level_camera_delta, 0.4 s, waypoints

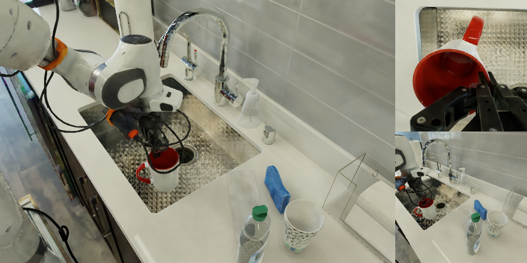R -118 708 667, 5 100 -6, -59 8 80, 6. Camera 798, 0 68 73, 100 0 0

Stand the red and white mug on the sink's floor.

R458610575500500500494
